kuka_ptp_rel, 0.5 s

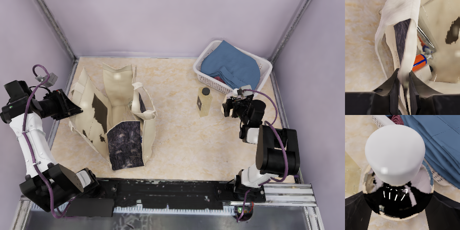R joints -9 88 25 47 -24 -7, 391 -298 94, 92 27 -29, 28 -96 -1, 72. L joints 34 67 70 -64 43 12, 253 340 252, 67 -37 -64, -3 -88 48, 12. Camera -159 -41 965, 48 2 -88, 2 -100 -1

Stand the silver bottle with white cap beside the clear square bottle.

R: PTP_REL {A1 -0.11, A2 3.84, A3 -1.08, A4 4.51, A5 -0.25, A6 -0.44}
R: GRIP(30.7)
L: GRIP(0.0)
